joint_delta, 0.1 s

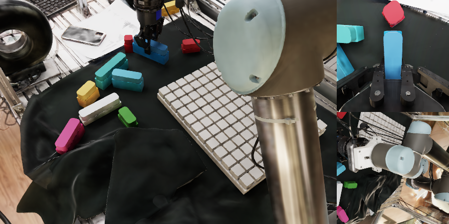R joints -13 -52 62 -99 -90 -31, 746 -69 56, -1 0 -100, 32 -95 0, 32. Camera 133 387 716, 45 -40 -80, -65 -76 2

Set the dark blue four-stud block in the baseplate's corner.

R500494474529500500469
